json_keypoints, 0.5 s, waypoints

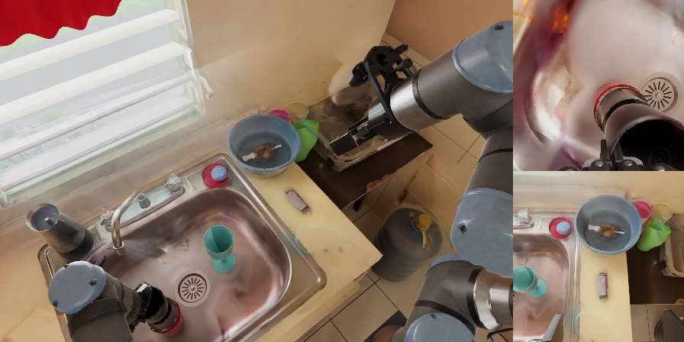R 370 -369 564, 48 -1 -88, 2 -100 2, 88. L 411 142 236, 3 -5 -100, 50 -87 6, 6. Camera 128 18 1050, 47 -33 -82, -57 -82 0
{"right": {"points": [312.8, -368.0, 670.0, 368.7, -315.3, 563.3, 371.1, -422.8, 565.7]}, "left": {"points": [407.0, 148.6, 355.5, 417.0, 131.1, 236.5, 404.0, 153.7, 234.9]}}

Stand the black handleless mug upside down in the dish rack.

{"right": {"points": [355.0, -376.1, 664.3, 393.3, -314.7, 554.5, 383.6, -421.4, 544.2]}, "left": {"points": [406.2, 141.2, 417.7, 417.1, 122.0, 299.3, 407.2, 139.3, 297.3]}}
